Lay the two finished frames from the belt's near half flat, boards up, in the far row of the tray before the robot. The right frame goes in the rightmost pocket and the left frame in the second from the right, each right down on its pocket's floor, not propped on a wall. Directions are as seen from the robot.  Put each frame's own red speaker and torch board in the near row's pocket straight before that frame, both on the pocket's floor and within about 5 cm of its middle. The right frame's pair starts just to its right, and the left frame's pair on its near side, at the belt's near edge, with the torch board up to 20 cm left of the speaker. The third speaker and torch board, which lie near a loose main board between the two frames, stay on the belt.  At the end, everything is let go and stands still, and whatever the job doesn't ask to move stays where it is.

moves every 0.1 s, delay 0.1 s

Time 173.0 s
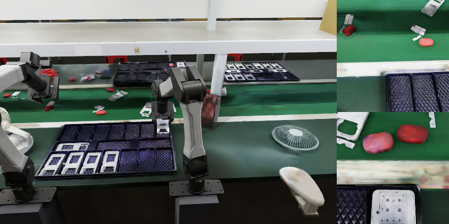C528 R491660512496579561600499508056 L363621486497568573600500505073

hold
hold
hold
hold
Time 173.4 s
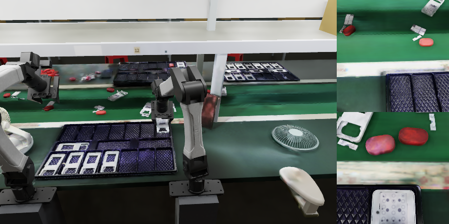C528 R490659511495579561600500508056 L363621486497568573600500505073

hold
R502506500
R503511500498500500490
R504514498
R504513499
R505515499497500499490
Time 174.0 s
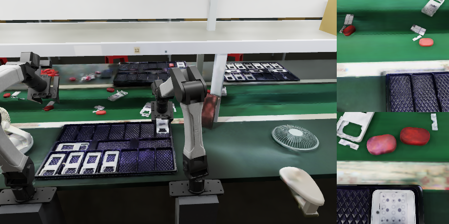C528 R490660511494579562600500509056 L363621486497568573600500505073

R505517499497500499490
R505519500497501499490
R505521499496501499490
R505522498496501498490
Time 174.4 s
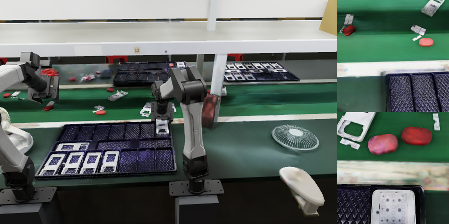C528 R490661512493578563600501510056 L363621486497568573600500505073

R506521498496501498490
R506518498496501498490
R506516498496502498490
R506515499496502498490
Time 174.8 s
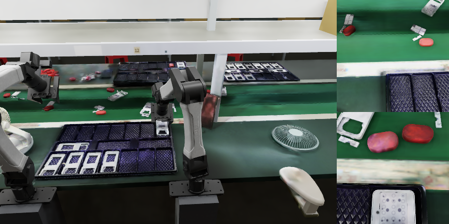C528 R490663512493578562600501510056 L363621486497568573600500505073

R506515499496502498490
R506515499496502499490
R504511499497501499490
R502505500
R502502500
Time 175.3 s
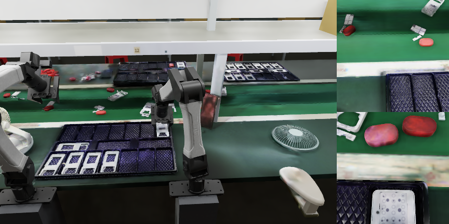C528 R490666511494580560600500510056 L363621486497568573600500505073

R502501501
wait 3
R501500501500501500514
R501500500500500500507
R501500500500500500507
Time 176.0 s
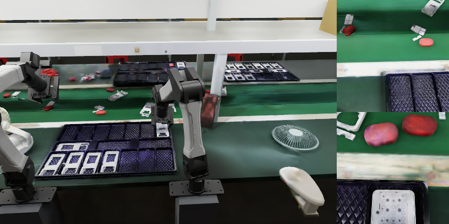C528 R491666511495580560600500509065 L363621486497568573600500505073

hold
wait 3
R499492500
R499484500
R499469501
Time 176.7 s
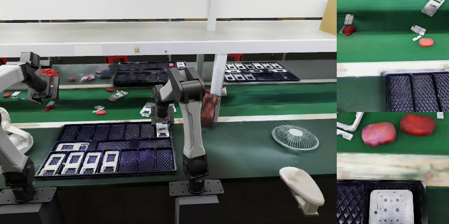C528 R491667509495582557600499509062 L363621486497568573600500505073

R496452508503500501500
R489447524509502503500
R482445540515504504500
R481452542516505504500
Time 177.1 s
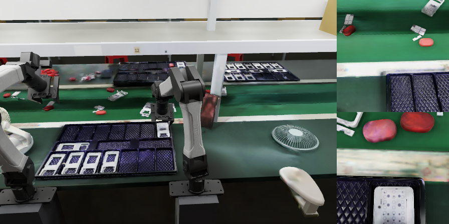C528 R490658513495581558600500509062 L363621486497568573600500505073

R483468542514507502500
R482484541511508501500
R479492543510508501500
R483491531508507501500
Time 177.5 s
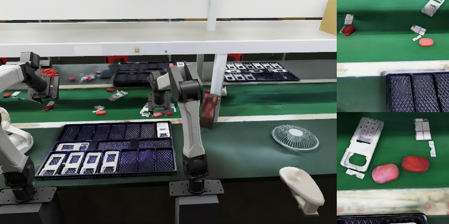C528 R485654526497575567600501503062 L363621486497568573600500505073

R483487533510507501500
R481484538512508501500
R477485545514508502500
R482488532510506501500
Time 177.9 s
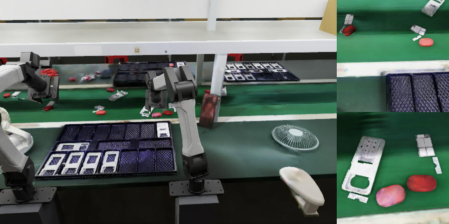C528 R480653537501568573600502497062 L363621486497568573600500505073

R483489531509507501508
R482487536511508501508
R478487543513509501500
R482488530510507500500
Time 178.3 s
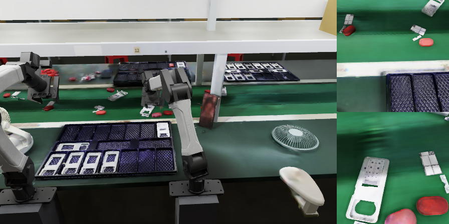C528 R476654548505562578599503490071 L363621486497568573600500505073

R482490530509507500500
R481489534510507500500
R480488537511508500500
R485491523508506500500
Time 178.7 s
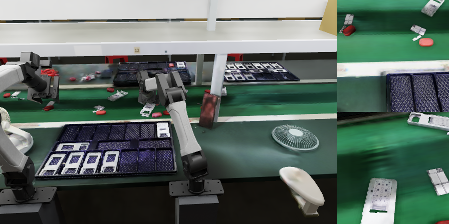C528 R471654559510555583599504485070 L363621486497568573600500505073

R486496518506505500500
R487496517506505500500
R486497518506505500500
R487498514505504499500
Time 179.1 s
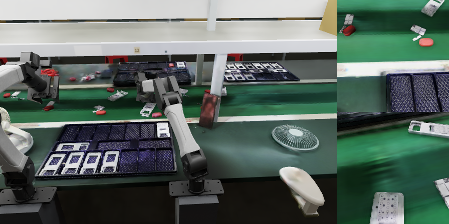C528 R469655565515551585598504481070 L363621486497568573600500505073

R488497510504503499500
R489497507503502499500
R490497505502502500500
R491498504
